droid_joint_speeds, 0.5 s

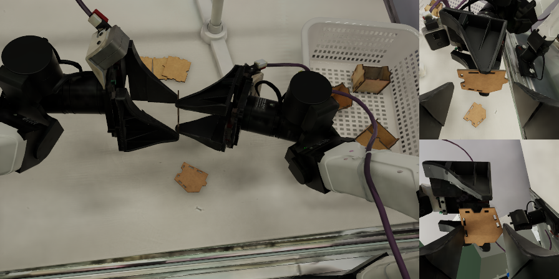R joints 26 93 33 51 -47 102, 272 -8 191, 29 95 -11, -34 -1 -94, 51. L joints -24 93 41 50 66 -20, 270 13 196, 1 -100 -1, -93 -2 37, 78. Camera 21 5 719, 37 -9 -93, -2 -100 9

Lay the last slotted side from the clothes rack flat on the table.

[0.00, 0.00, 0.00, 0.00, 0.00, 0.00, 0.53, 0.01, 0.01, -0.01, 0.05, 0.01, -0.03, 0.08]
